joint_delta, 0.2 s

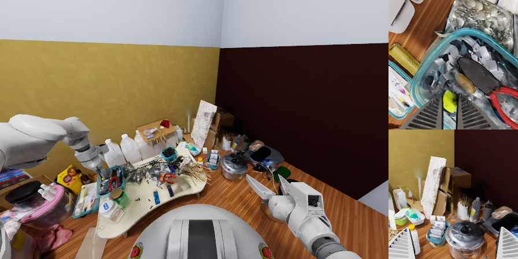R joints -128 4 8 -164 5 -16 6, 336 -262 271, 94 -1 -34, -1 -100 1, 119. L joints -37 47 141 -33 -73 39 -52, 484 590 58, 0 1 -100, -33 -95 -1, 20. Base. Camera 36 24 706, 84 0 -55, 0 -100 0

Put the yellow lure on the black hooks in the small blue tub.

L511496488518505500488494 B500500500
